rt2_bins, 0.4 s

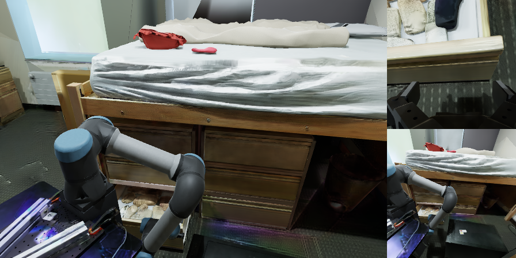R 356 -101 237, 40 36 -84, 37 -90 -21, 85. Camera -354 -686 1432, 75 46 -48, 52 -85 0

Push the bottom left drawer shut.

0 129 129 110 128 128 128 1
